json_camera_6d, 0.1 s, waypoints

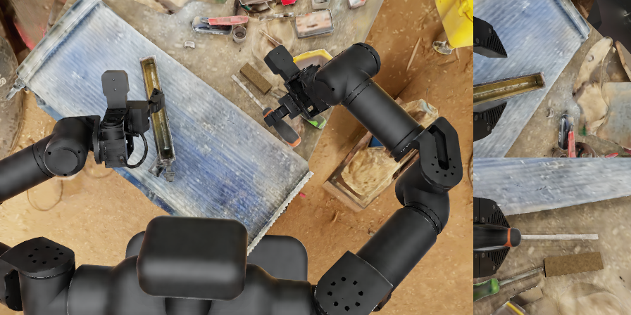R 94 -102 1427, -33 22 92, 73 -56 40, 26. L -224 -147 1314, 0 -42 91, 100 -1 0, 63. Camera 1429, 0 -17 -98
{"right": {"position": [0.094, -0.102, 1.427], "rotation": [-0.602, -0.798, -0.028, 0.726, -0.561, 0.398], "gripper": 0.026}, "left": {"position": [-0.224, -0.147, 1.314], "rotation": [-0.007, -0.906, -0.424, 1.000, -0.005, -0.005], "gripper": 0.063}}

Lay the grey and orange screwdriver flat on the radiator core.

{"right": {"position": [0.087, -0.107, 1.383], "rotation": [-0.601, -0.798, -0.043, 0.724, -0.566, 0.394], "gripper": 0.000}, "left": {"position": [-0.224, -0.147, 1.314], "rotation": [-0.008, -0.908, -0.419, 1.000, -0.005, -0.008], "gripper": 0.063}}
